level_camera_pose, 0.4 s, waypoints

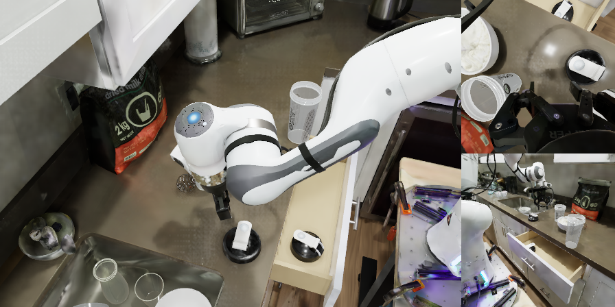R -18 739 547, 13 96 23, 17 21 -96, 73. Camera 836, 0 72 69, 100 0 0
R495685387513596523517521404073

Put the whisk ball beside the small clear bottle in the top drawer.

R477690391516593533534526410072
